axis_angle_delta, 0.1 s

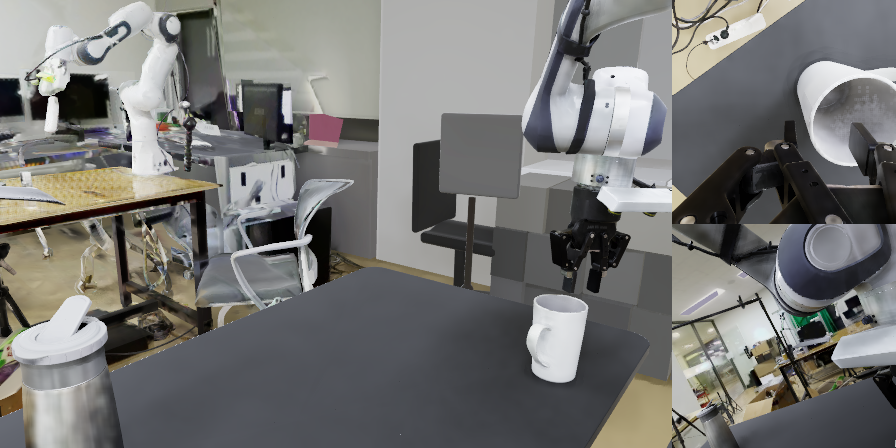R 354 -404 155, 3 7 -100, 52 85 8, 40. Camera 64 501 483, 66 -71 -25, -73 -68 0

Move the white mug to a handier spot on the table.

position: -0.2 -0.2 -3.4; rotation: -1.00 0.00 0.00 1.6
